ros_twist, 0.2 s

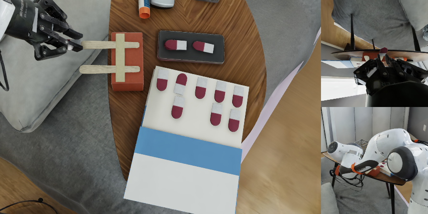R 586 -282 48, 11 -61 -79, 99 16 1, 25. Camera 299 -480 629, 27 0 -96, 10 -99 3

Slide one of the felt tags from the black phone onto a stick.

twist: {linear: {x: 0.000, y: -0.010, z: -0.002}, angular: {x: 0.00, y: -0.01, z: -0.01}}
gripper: {position: 0.000}
